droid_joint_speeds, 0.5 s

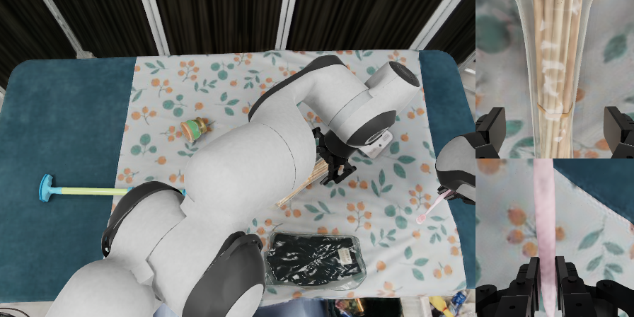R joints -16 9 -12 -139 4 148 -29, 427 -488 109, -1 0 -100, -75 -67 0, 11. L joints -30 60 -22 -62 22 95 -44, 499 -196 56, -23 31 -92, -80 -59 0, 66. Camera 211 0 863, 37 0 -93, 1 -100 0

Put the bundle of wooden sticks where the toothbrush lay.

[0.00, 0.00, 0.00, 0.00, 0.00, 0.00, 0.00, 1.00, -0.05, 0.03, 0.01, 0.18, -0.02, -0.14, 0.01, 0.12]
